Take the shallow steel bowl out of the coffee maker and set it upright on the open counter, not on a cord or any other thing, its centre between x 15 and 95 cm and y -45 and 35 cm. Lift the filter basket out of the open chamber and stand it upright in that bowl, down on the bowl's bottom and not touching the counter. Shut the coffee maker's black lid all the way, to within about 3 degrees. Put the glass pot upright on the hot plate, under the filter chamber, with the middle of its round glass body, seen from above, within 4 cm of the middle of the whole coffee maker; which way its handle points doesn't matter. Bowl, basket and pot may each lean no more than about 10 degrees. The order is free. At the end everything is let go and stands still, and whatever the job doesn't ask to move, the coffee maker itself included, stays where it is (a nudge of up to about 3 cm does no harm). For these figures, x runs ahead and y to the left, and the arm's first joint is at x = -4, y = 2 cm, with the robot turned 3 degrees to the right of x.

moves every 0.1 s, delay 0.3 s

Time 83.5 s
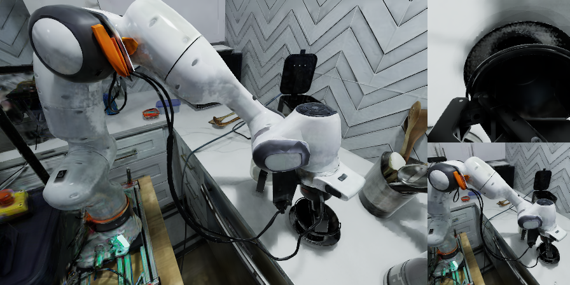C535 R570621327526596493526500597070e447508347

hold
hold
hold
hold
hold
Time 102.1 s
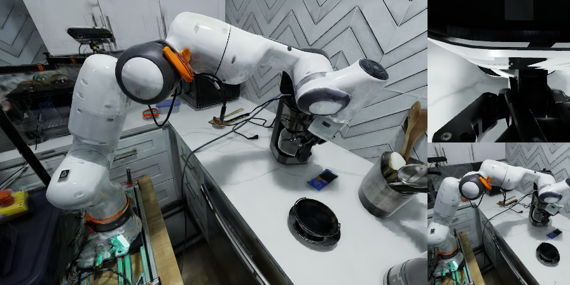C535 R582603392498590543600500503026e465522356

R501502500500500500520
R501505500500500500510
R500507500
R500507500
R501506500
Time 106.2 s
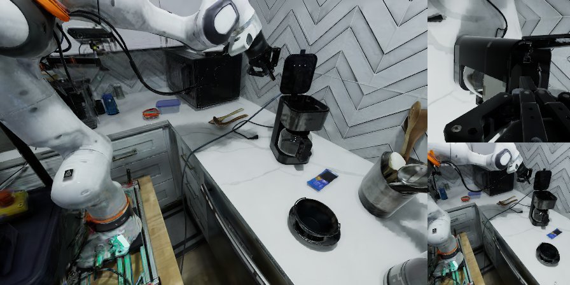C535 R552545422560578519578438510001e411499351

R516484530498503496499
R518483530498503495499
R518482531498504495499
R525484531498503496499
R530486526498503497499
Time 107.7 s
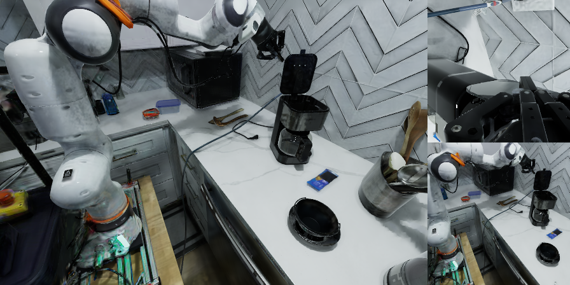C535 R567535447571569515568428512001e431503360

R515498496
R513498496
R510498496
R509498495
R508498495498502501499
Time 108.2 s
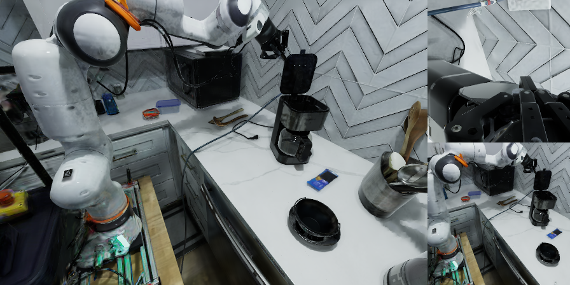C535 R570535448571569515568427512001e434504361

R507499495498502501499
R506499497
R505500499
R503500500
hold
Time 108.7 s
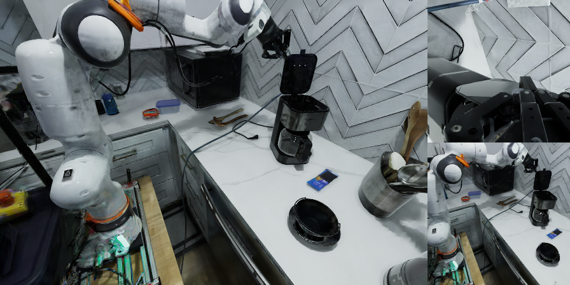C535 R571534447571569513568428512001e435505362

hold
R498500501
R497500501
R498500500
hold
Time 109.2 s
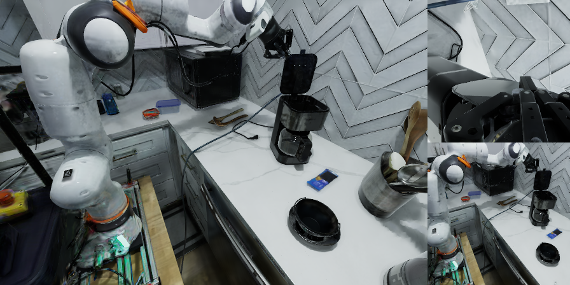C535 R573534447571570512569428511001e437505362

R499500498
R499500498
R499500498
R500500493
R500499489
R501499476
R500499465
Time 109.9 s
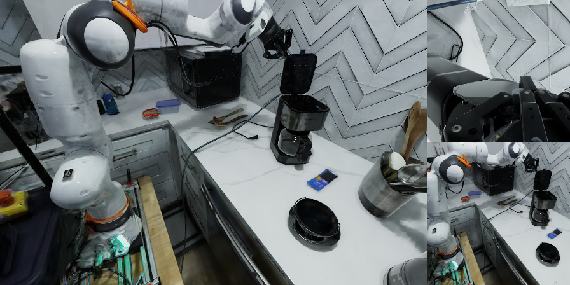C535 R573534447571570513569428512001e436505362

R499501456
R498504451
R495505463
R494510463
R494514463
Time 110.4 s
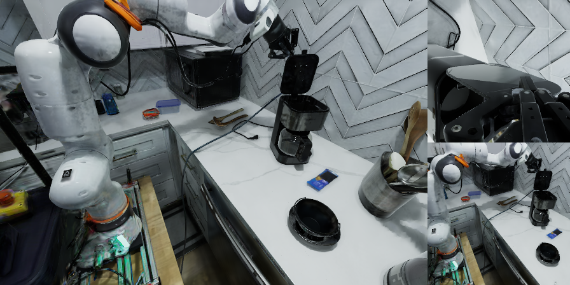C535 R576533437571570511569428513001e435504360

R493513470
R495518467
R495522465
R494519473
R495523471
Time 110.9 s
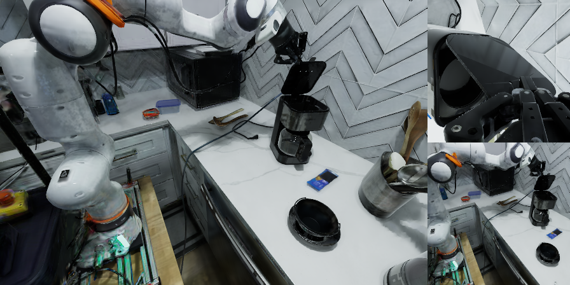C535 R577536424571570510569428513001e430502357

R495527470
R494522477
R494527476
R494530477
R494525482
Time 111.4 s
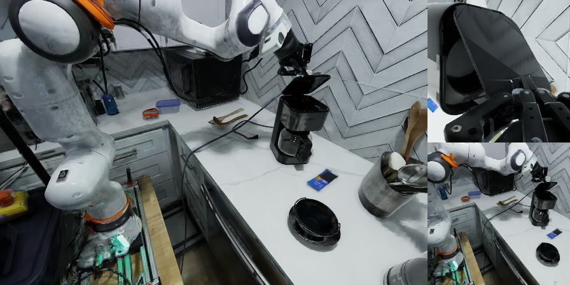C535 R579544414571570511569429513001e428501355

R494527483
R494525486
R494524487
R495518490
R495515492
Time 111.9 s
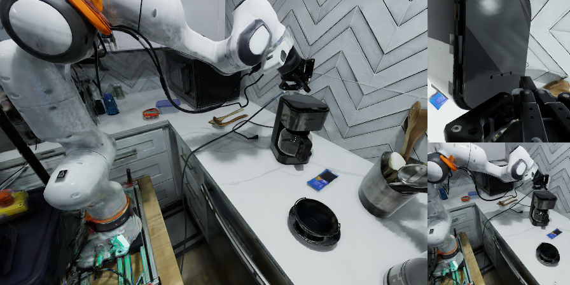C535 R580554406570570511569429513001e427501353

R496513494
R497513495
R497511495
R498511496
R499511496
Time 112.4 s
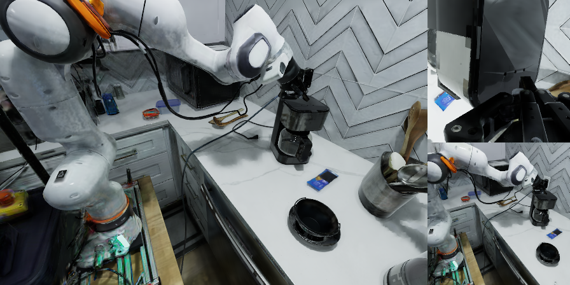C535 R579560404570571511569429513001e428501353

R500512496
R500511496
R500510497
R500507497
R500504498
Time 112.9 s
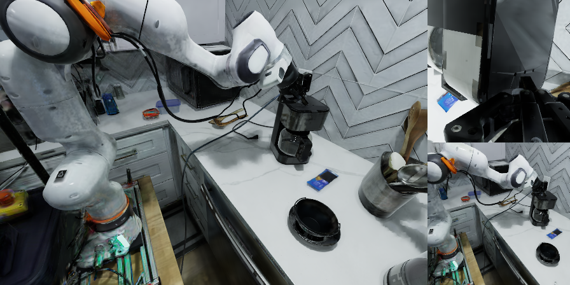C535 R579563403570571512570429513001e428501353

R499503498
R499503498
R499503498
R499503498
R498503498
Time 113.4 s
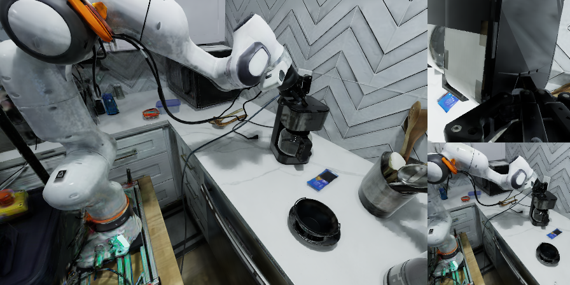C535 R579564403570570512569429514001e428501353

R498503499
R497503499
R497503500
R497503500
R497503500
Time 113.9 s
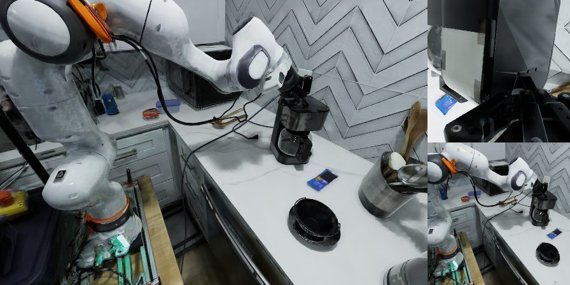C535 R580564403571569513568428512001e428501353

R497503500
R491494499
R485484498
R477470496499500501521
R472455495500500501521
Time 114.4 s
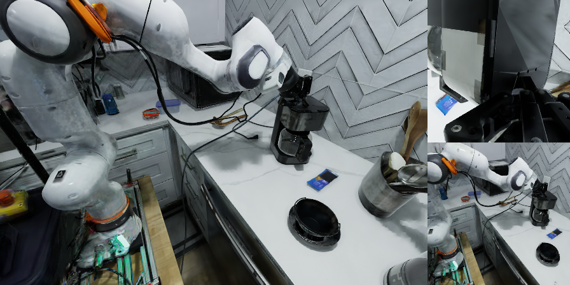C535 R579564403571569513568428512001e428501353

R469446496500499500540
R468443497500498500539
R469448498500498500540
R471452498500497500540
R478462499500497500540
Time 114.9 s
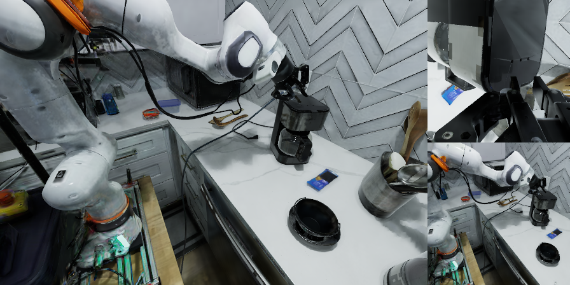C535 R572555401571570511569428510028e419500352

R484471500500497500536
R491481501500497500527
R496487502501497501517
R499490503501496501508
R500490504501496501500
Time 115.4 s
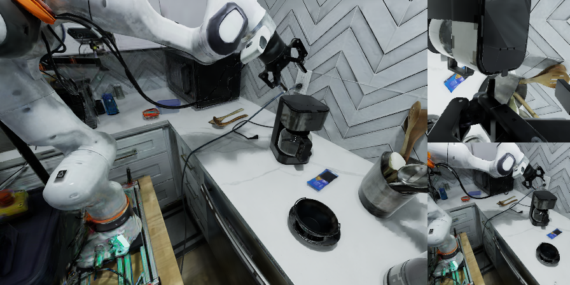C535 R563542399572569510568428511075e408499350

R500489504501496500500
R500489505501497500500
R501489504
R502491503
R502493502
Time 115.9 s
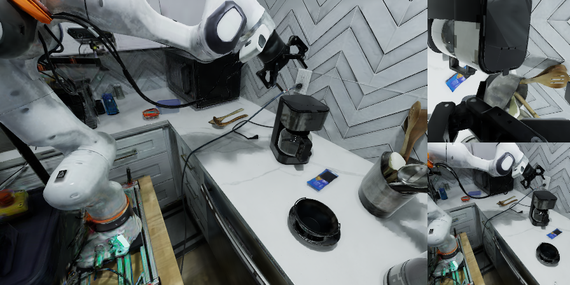C535 R563542399571570511569428511088e407499350

R503496501
R503499501
R502501501
R502502501
R502502501
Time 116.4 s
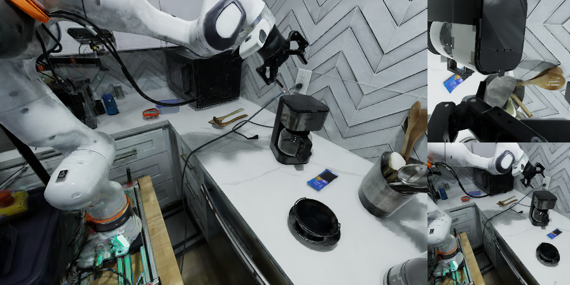C535 R562539400571569513568428512088e407499349

R502502501
R502501501
R502500501
hold
hold
hold
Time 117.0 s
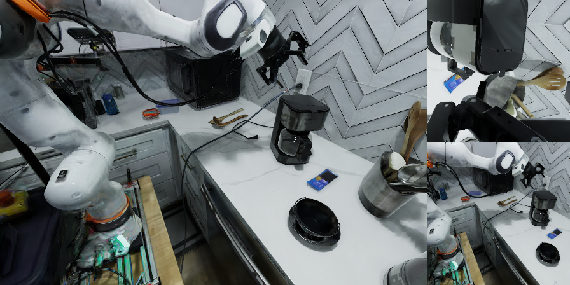C535 R563540400571570512569428512088e407499349

hold
hold
hold
hold
hold
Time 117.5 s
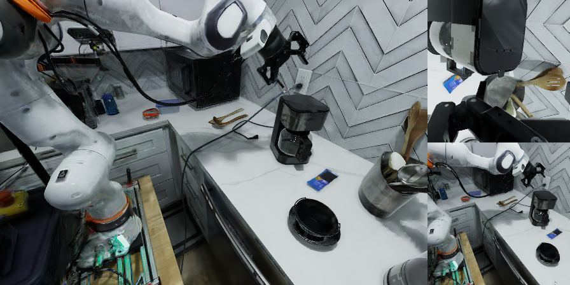C535 R563539400571570513569428512088e408499349

hold
hold
hold
hold
hold
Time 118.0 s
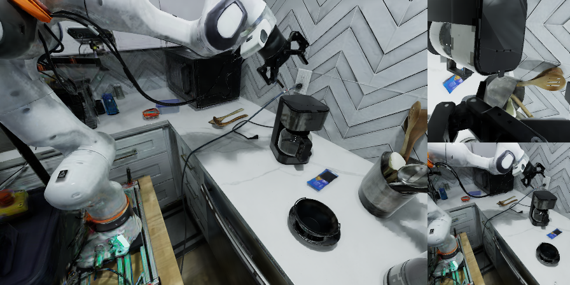C535 R563539400571570513569428512088e408499349

hold
hold
hold
hold
hold
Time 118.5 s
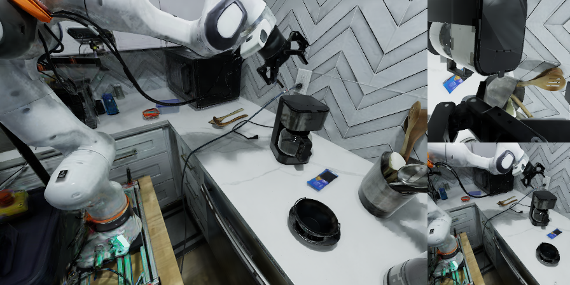C535 R563539400571570513569428512088e408499349

done
